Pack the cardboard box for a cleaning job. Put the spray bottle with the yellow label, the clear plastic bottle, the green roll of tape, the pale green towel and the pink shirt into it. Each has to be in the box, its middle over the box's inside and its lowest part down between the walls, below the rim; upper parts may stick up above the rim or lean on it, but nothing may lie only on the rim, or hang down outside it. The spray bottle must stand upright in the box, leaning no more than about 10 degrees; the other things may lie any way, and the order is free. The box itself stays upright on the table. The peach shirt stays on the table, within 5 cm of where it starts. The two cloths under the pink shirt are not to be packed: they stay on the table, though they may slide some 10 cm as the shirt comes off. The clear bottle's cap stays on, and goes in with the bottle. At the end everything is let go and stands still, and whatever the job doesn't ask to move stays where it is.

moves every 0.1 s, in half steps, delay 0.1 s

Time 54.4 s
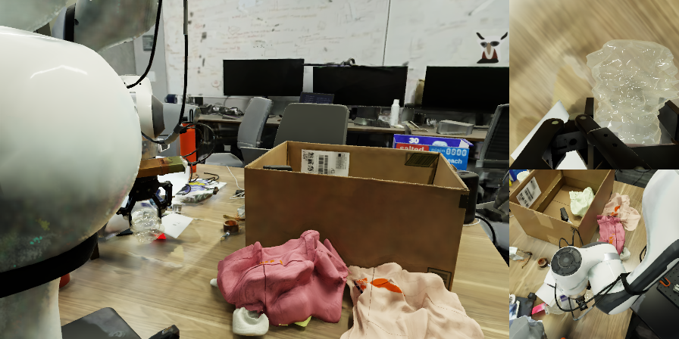C515 R433583444500600501411500455064e458444357

R499494496
hold
hold
R500504503
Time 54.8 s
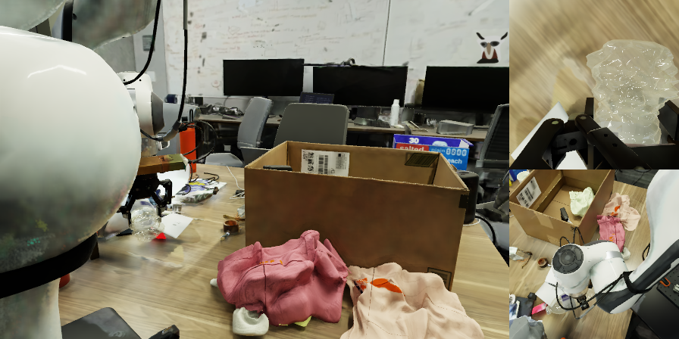C515 R433582443500600500411500454064e458442355

R500504503
R501504504
R501504504
R501504504
R501504504
R501504504
R501504504
R514478515500506500490
R525452526500510500490
R545406544503518500490
R562368556503524500490
R572340563503528500490
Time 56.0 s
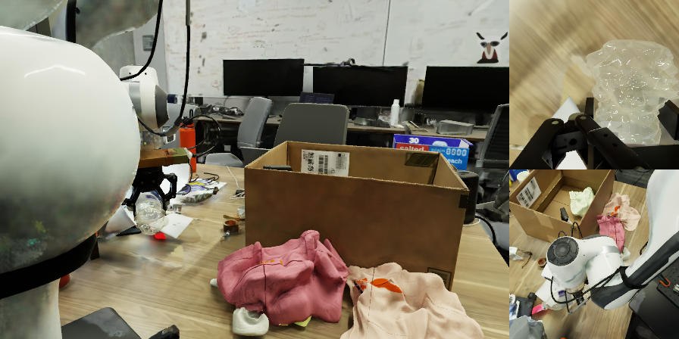C515 R437576447499600501409499459064e459441354

R575328564503530500490
R580330563504530502490
R583338560504530502490
R602354556504530502490
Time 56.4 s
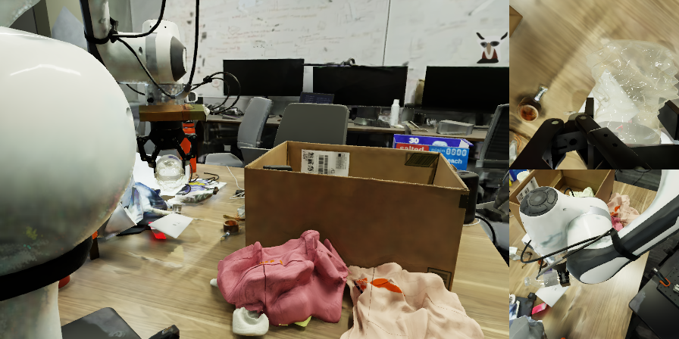C515 R449552457499600503404500473064e461436347

R620370553503532500490
R642396543501534502490
R659416536501534502490
R671446525502534503490
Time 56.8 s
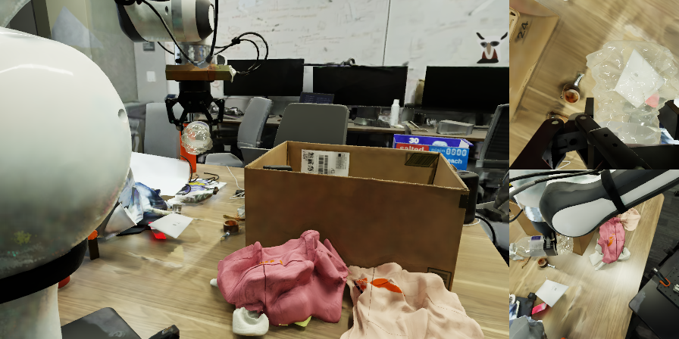C515 R467532464499600505401500487064e464434344

R679468519502534503490
R681490512502532503490
R683502511502532503490
R683508511502532503490
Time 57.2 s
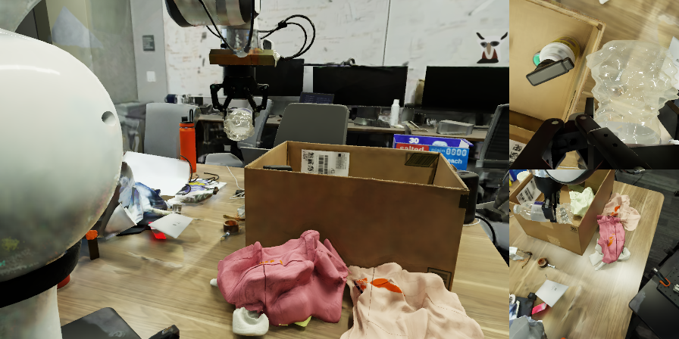C515 R494526464499600507400499504064e470436344

R683508511502530503490
R684508512502530503490
R685506514502530503490
R684518515504530502490
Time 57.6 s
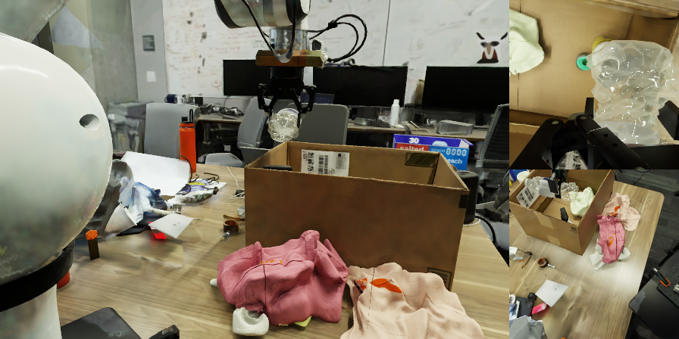C515 R522526463499600509402498520064e478440347

R684530515505530504490
R650580517502522509490
R619624519500516513490
R570666523498508517490
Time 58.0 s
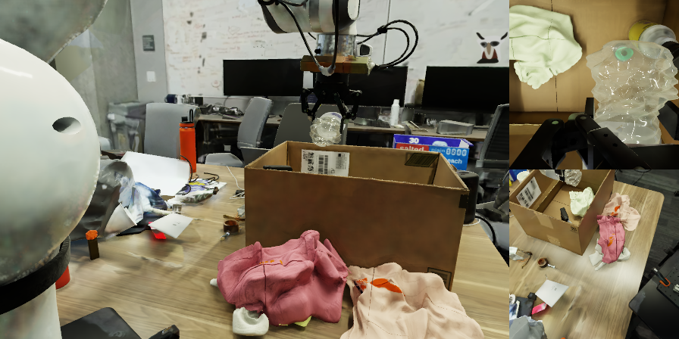C515 R547531462498599511406495533064e488449351

R534690525496504518490
R510696527496500518490
R504694529500500517490
R506680531502500516490
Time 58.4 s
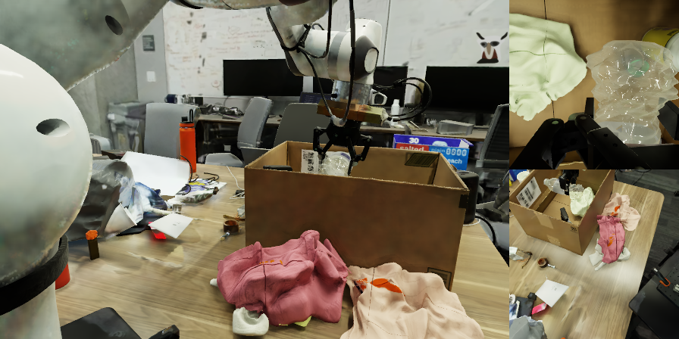C515 R550558462488599507407486535064e496464358

R510668530504502515490
R512646529504502509490
R512628529505504504490
R510614527507504500490
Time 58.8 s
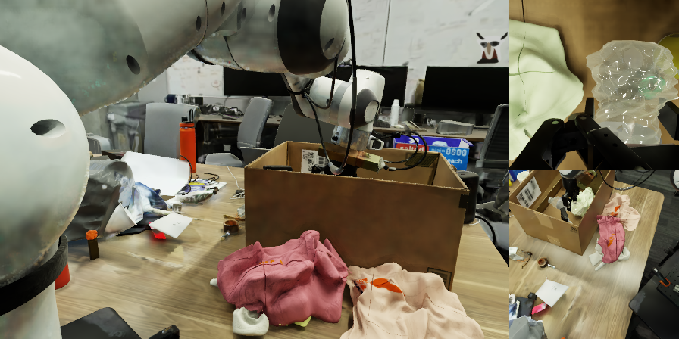C515 R549582462480598504408480535064e500480363

R509608528506504498490
R506598525506502498490
R506592525505502496490
R510564523506502495524
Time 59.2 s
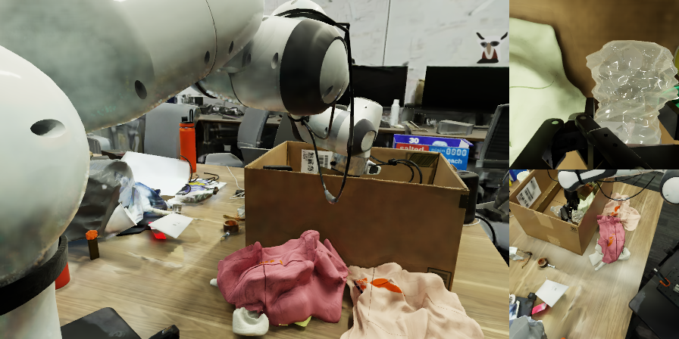C515 R548597463478597505409478535064e501491365

R511540522506504495524
R513520520506502495523
R513508518504502495518
R514506515504502495509
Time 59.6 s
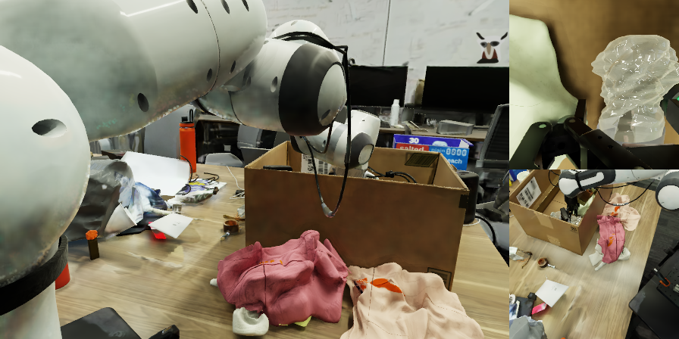C515 R547602465478597506409478535082e501497366

R513512510504502495500
R511514504
R510514503
R508510501
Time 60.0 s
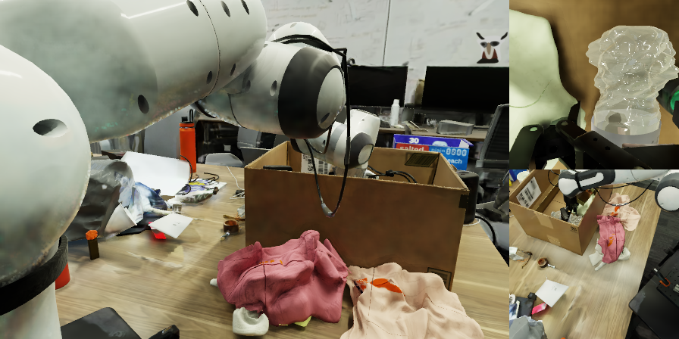C515 R548602466479598508409478535087e501497366

R509506498
R509502498
R508500497
R506500495
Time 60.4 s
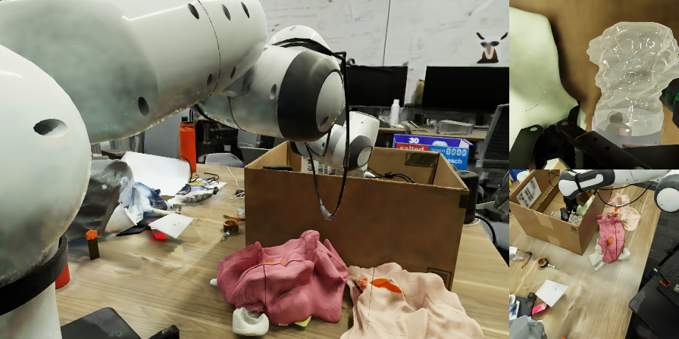C515 R548603467480598508409478535087e500498366

R506500495
R505500494
R505500494
R504500495
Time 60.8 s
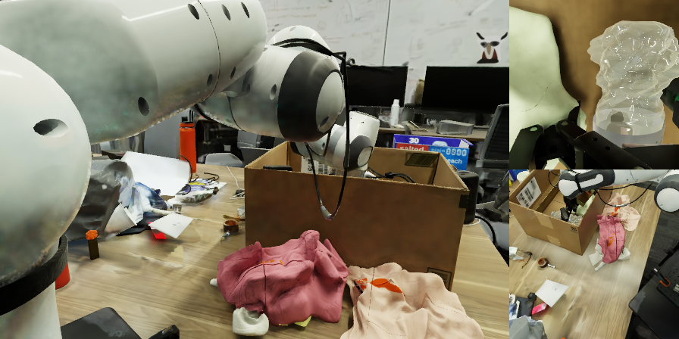C515 R549603467480598508409478535087e501498366

R504500495
R504500495
R502500496
R502500496
hold
R504468495
R506438495
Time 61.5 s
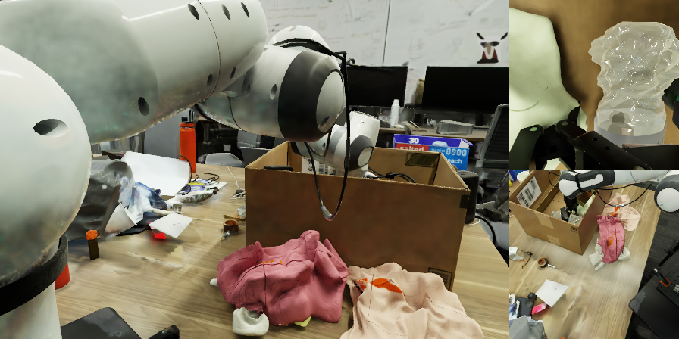C515 R549603466480598508409479535087e501498366

R510384493
R507340490
R500308483496500498500
R485292476494500495500
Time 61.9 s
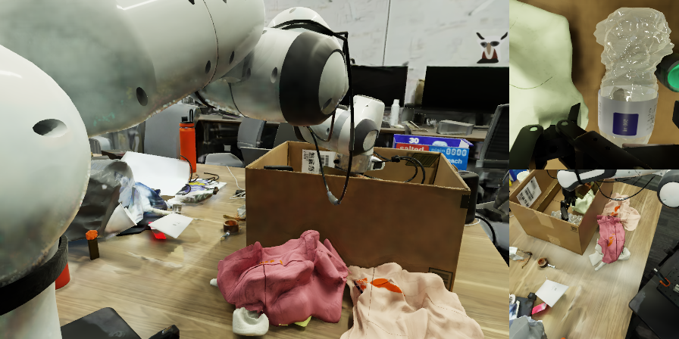C515 R554591468484598511408481536087e501491365

R469290476491498492500
R456294475492498489500
R445302466490496487500
R438308457490496487500
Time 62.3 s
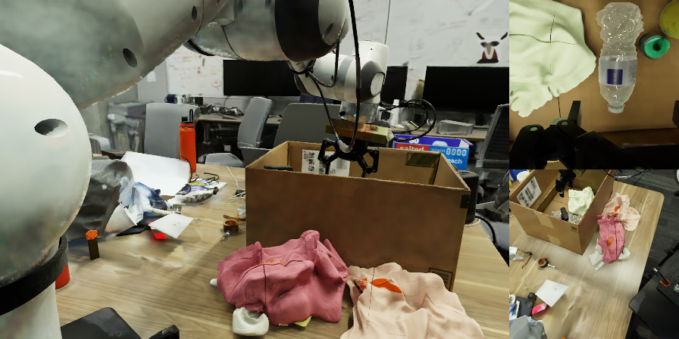C515 R558560469492599512408488537087e498473361

R414338419488514491500
R394364385488530497500
R371414344487548502500
R356452321488560504500
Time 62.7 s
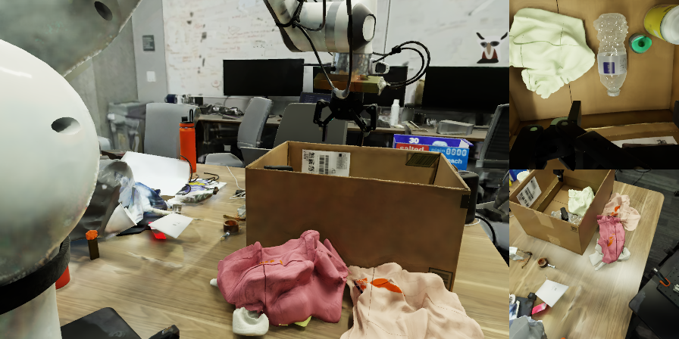C515 R554536462500599511412495546087e490454354

R344486305486568505500
R327522285484570509500
R318548274481572512500
R317556272481572512500
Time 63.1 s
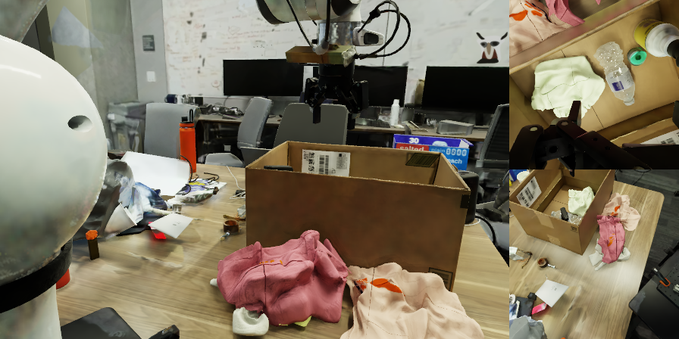C515 R542525443503600509434495575087e478434337

R324564282484572509500
R338554304490570503500
R368582347496548501500
R393614383499526498500
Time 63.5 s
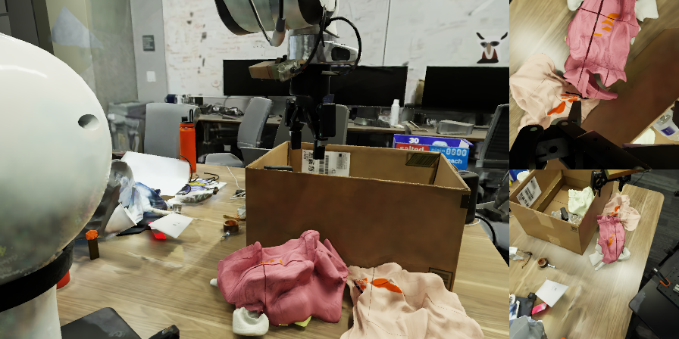C515 R523536414499600500468500595087e467424320

R423642428500510497500
R446658461
R461636484
R470614500
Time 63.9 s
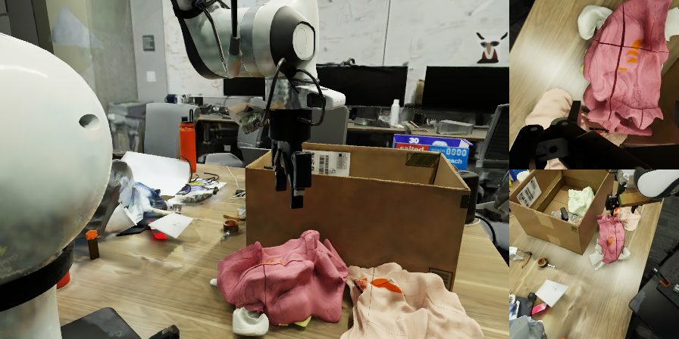C515 R515555402500600501478499598087e465423316

R476568508497494500500
R478534511498494501500
R480508513498494501500
R480496513500494500500
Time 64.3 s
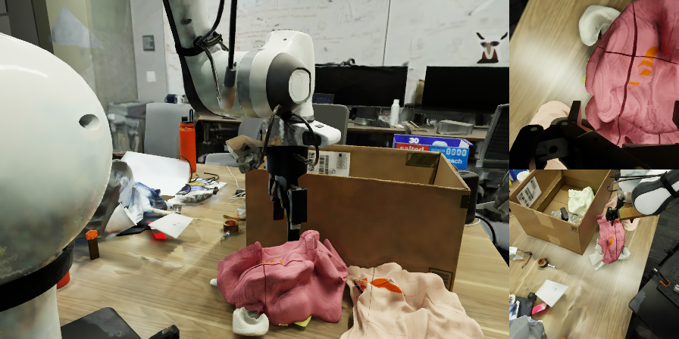C515 R514567401500600500478500598087e469425323

R480492513500494500500
R481492512498494501500
R481494512498494501500
R483494508
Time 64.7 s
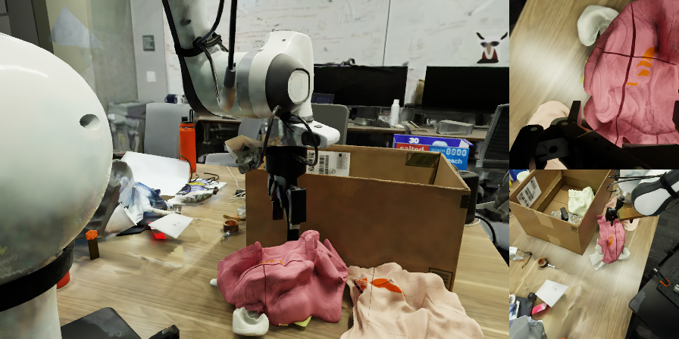C515 R514567402500600501477499597087e469425324

R487496502
R493496498
R498498494
R501498494
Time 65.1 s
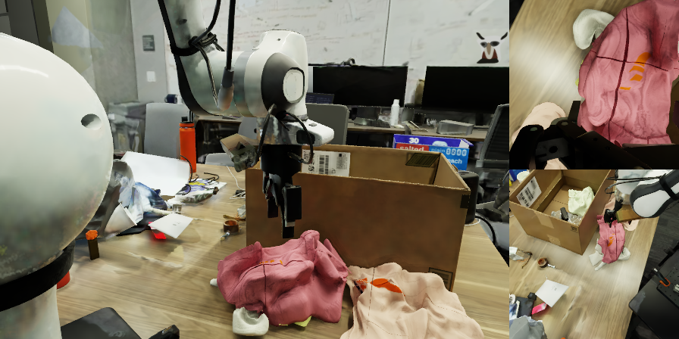C515 R512567403500600501476499597087e469425324

R501498494
R502498496
R502498496
hold
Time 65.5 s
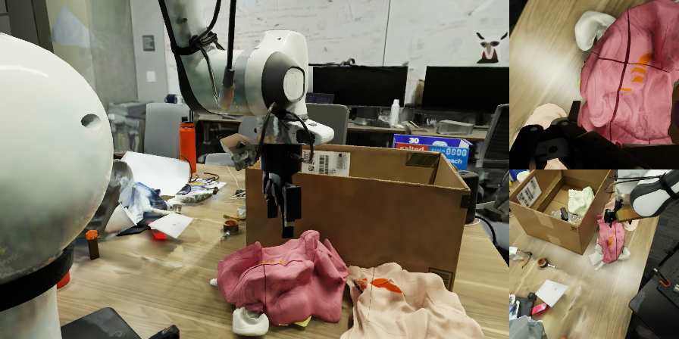C515 R511567403500600500476500597087e469425324

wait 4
R503530500500498500500
R504558502500496500500
R505592504500494500500
R507618510502492499500
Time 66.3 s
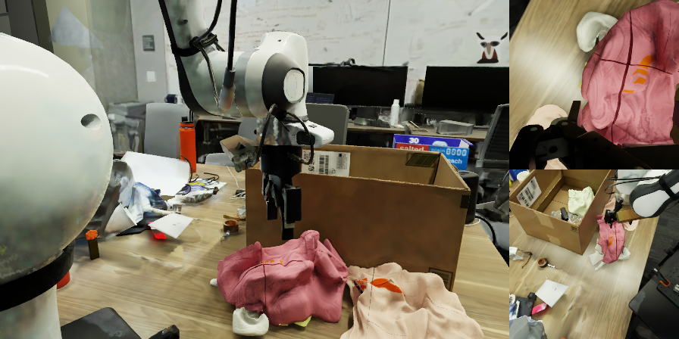C515 R511569402499600499475501597087e470426325

R508628511503494498500
R508628511
R510614513
R511602514
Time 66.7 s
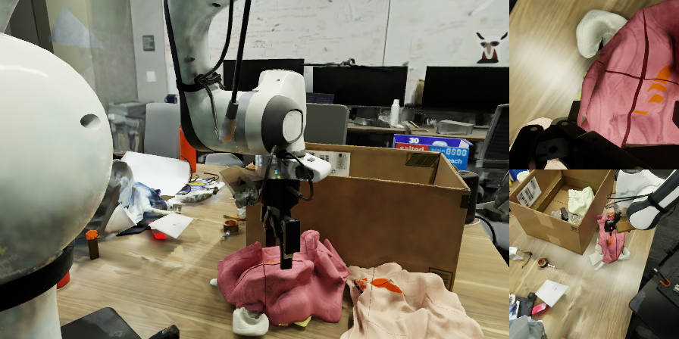C515 R511584401499600498473501596087e475431335

R511566522503498498486
R511538524503498498486
R509514528503498498474
R506502528506498498483
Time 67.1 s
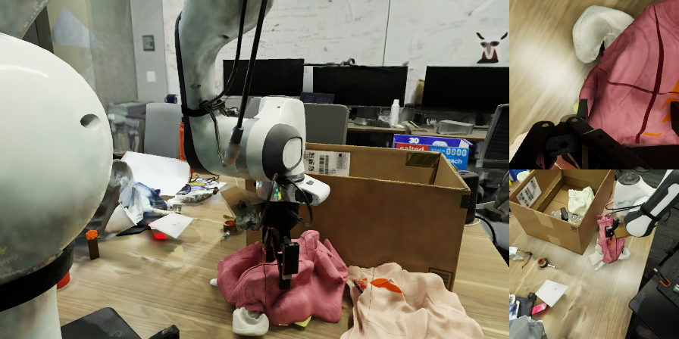C515 R511592402499600498472502596074e478436341

R502498526504500499471
R498498524504500499479
R494500519502500499460
R491502514502500499460
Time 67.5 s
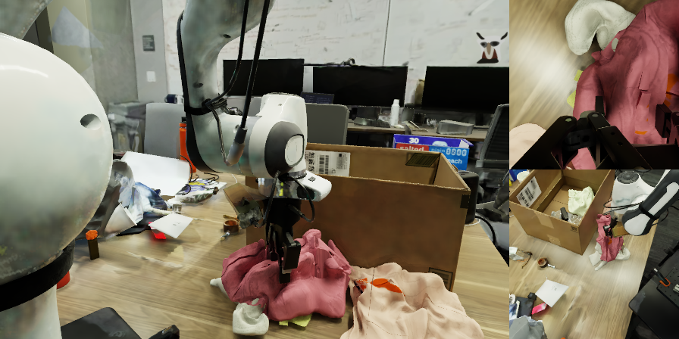C515 R512591405500600499472501596046e478436342

R491504512500500500460
R492504509500500500461
R495504506500500500470
R494506505500500500477
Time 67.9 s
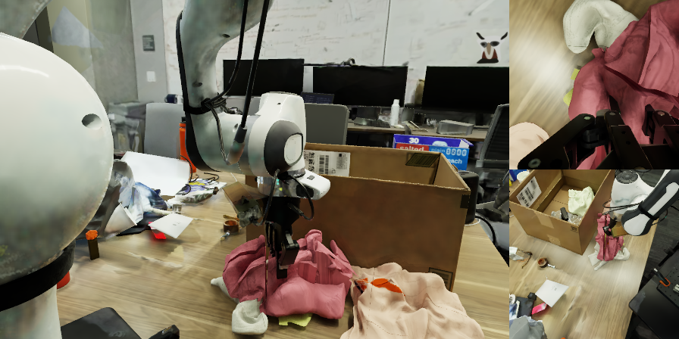C515 R512591406500600500472500596022e478436342

R494506505500500500478
R494506505500502500479
R497506502500502500479
R498506501
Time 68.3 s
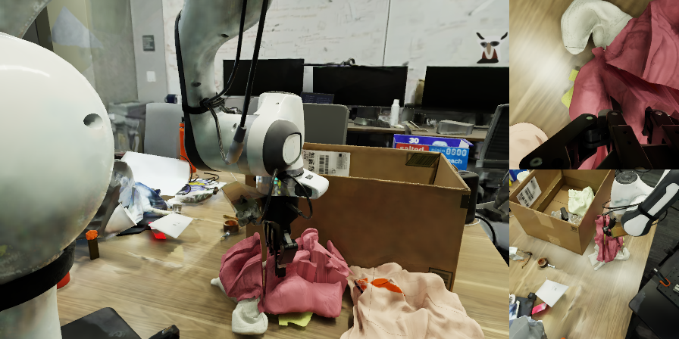C515 R511591406500600500471500596019e478436342

R500506500
R502506499
R503504500
R501480494
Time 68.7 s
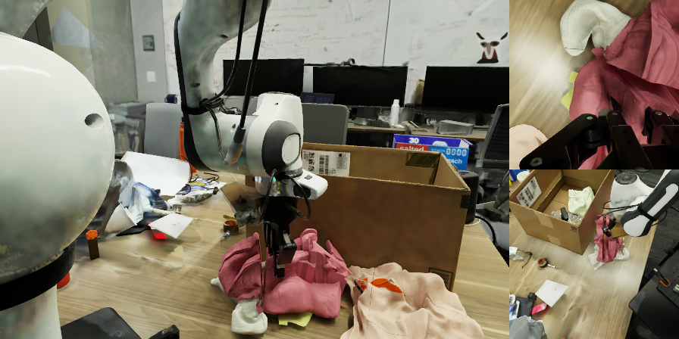C515 R511591406500600500472500596019e477436342

R497456490
R495428484
R492404476
R487386470501500502482
R482378463501500502482
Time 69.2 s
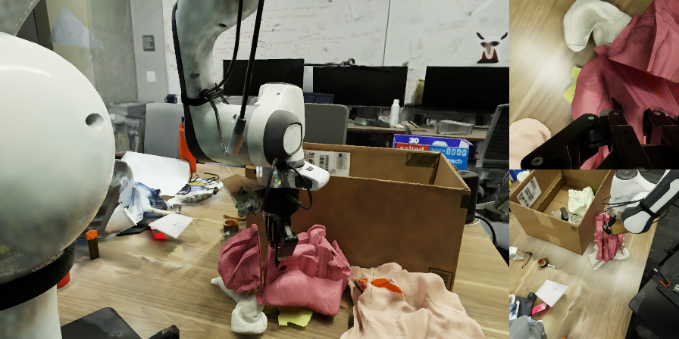C515 R512586406500600499472501596017e476434338

R479370456501500502482
R477364452
R475346446
R474332442
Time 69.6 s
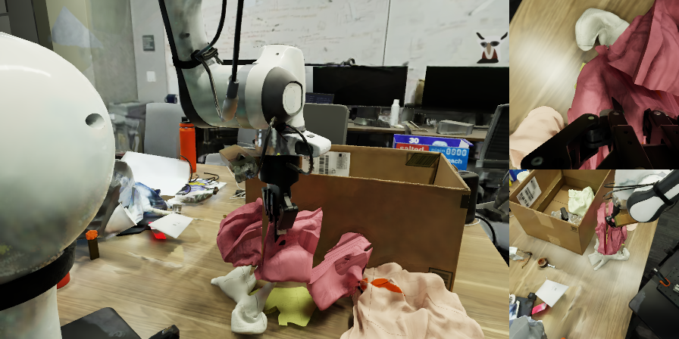C515 R511570403500600499473501596017e469427326

R472318439
R472314436
R472324436
R473336440
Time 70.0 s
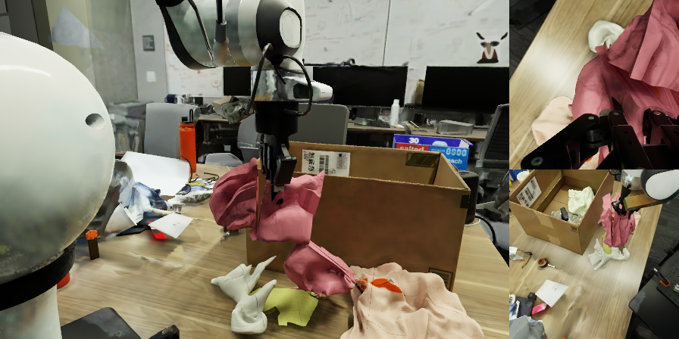C515 R509546398500600498473502596017e460421308

R476370448
R480396457
R487436470
R491464482
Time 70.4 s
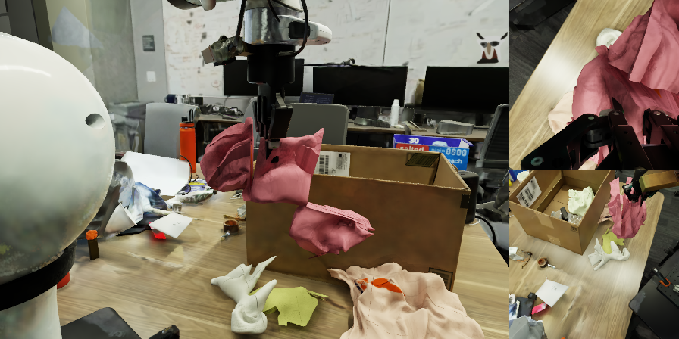C515 R506527392500600499474501597017e453420293

R496482488
R496492491
R497492492
R497492492
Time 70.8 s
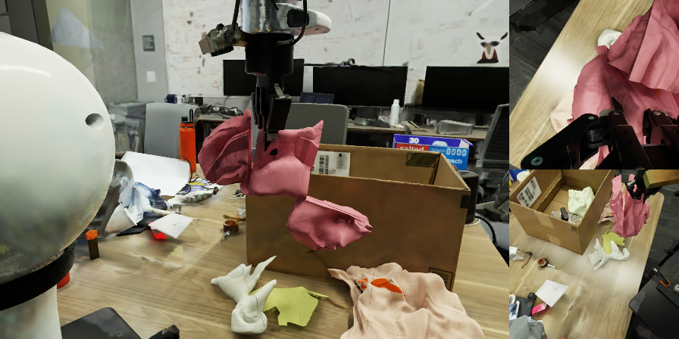C515 R505525391500600499474501597017e451421291

R497492492
R498492494
R498494494
R499496496
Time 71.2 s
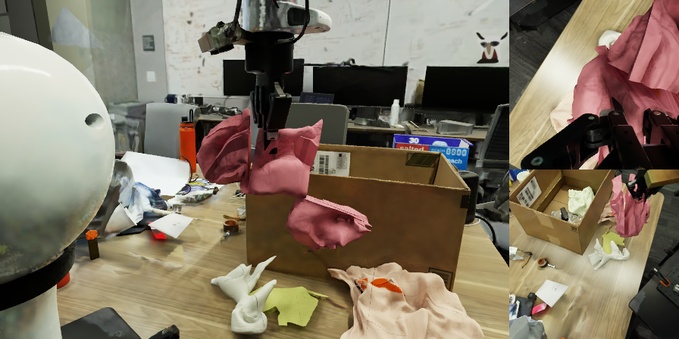C515 R505524391500600499473500596017e451421290

hold
R497502500
R497504500
hold
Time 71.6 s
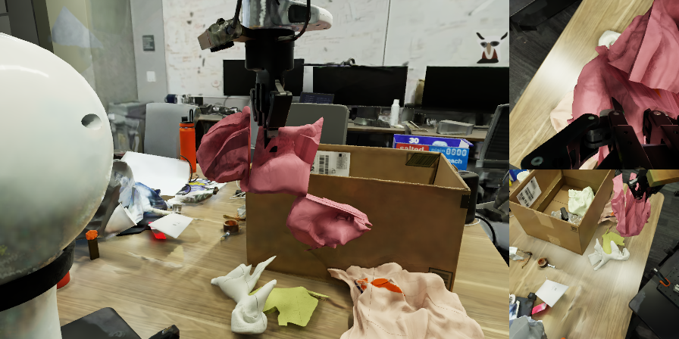C515 R505524390500600500472500596017e450421289

hold
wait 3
R502470503503506498490
R505440506506510498490
R506392508508520497490
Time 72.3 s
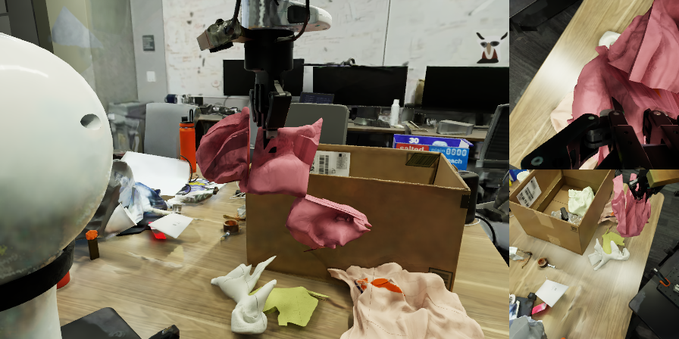C515 R505523390500600500473500596017e449421289

R506354508509526498490
R513330518509530498490
R519322526510532500490
R538342554510534500490
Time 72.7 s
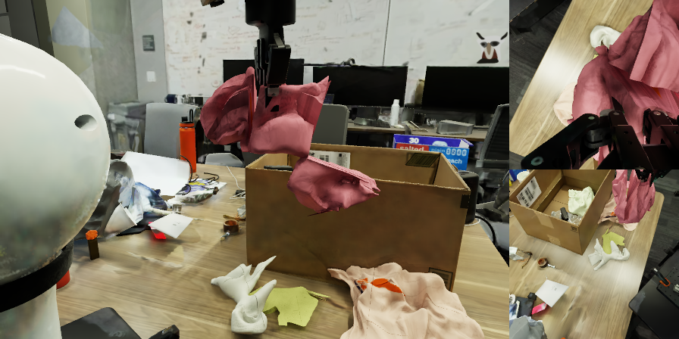C515 R506504391501600506483494598017e446422284

R557362580508536501490
R578408611506536501490
R596446638504536502490
R606482658504536505490
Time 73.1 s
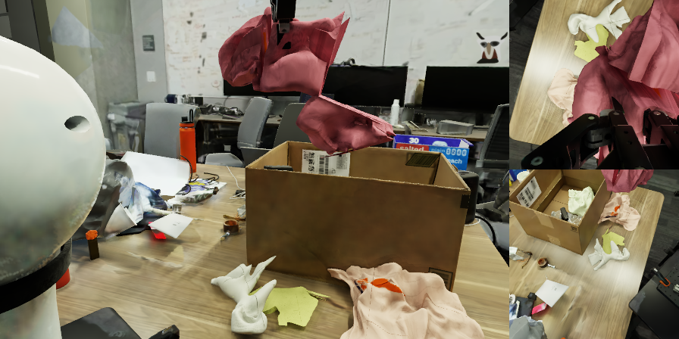C515 R513482400505599514498486599017e447422288

R613502668504536505490
R619510676505536504490
R621510679507536502490
R620508680508536501490
